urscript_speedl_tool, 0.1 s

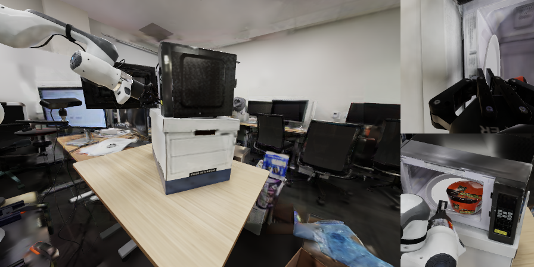R -218 14 745, 60 37 71, 40 -91 13, 10. Camera 388, 1 24 97, 100 -5 0

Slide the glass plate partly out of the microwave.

speedl(in_tool([-0.001, -0.006, -0.003, 0.04, -0.06, -0.02]), a=5)
rq_move(255)
